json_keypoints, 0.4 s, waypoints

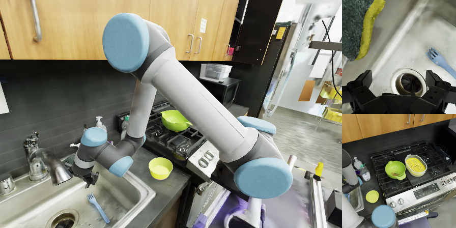R 522 358 132, 37 17 -91, -68 -61 -39, 85. Camera -53 525 708, 54 -74 -40, -77 -63 12
{"arm": {"points": [477.2, 337.3, 241.5, 557.5, 390.1, 152.6, 485.7, 325.9, 111.3]}}

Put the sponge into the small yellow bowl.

{"arm": {"points": [480.8, 337.3, 247.7, 562.8, 390.1, 160.3, 490.4, 327.4, 117.5]}}
